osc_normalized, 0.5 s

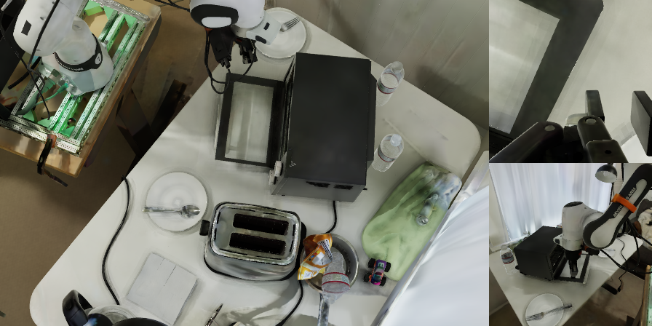R 429 184 121, -1 0 -100, -65 76 1, 25. Camera 719 -508 1449, -12 28 -95, 92 38 0

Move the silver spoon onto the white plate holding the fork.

[-0.046, -0.378, 0.035, 0.001, -0.005, -0.078, 0.43]
